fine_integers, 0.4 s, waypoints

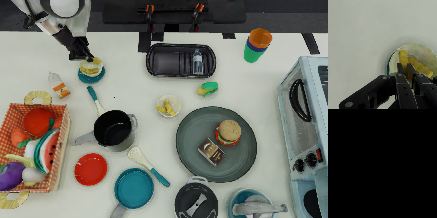R 414 -313 61, 0 32 -95, 100 -1 -1, 11. Camera 972 -54 749, -45 0 -89, 1 100 0
41350,-31331,6070,-20511,-20356,-3305,1057

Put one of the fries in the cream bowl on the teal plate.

41853,-32299,5052,-20591,-20435,-3282,2244
